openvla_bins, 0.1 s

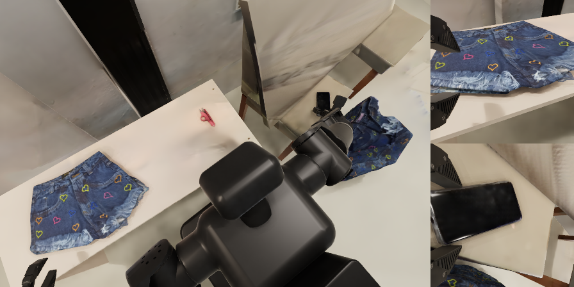R 632 -186 1404, 18 -34 92, 94 34 -6, 85. L -576 422 828, -12 -46 88, 14 87 48, 60. Camera 1038, 0 -32 -95

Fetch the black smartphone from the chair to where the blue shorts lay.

128 128 128 128 128 128 166 128 128 128 128 128 128 142
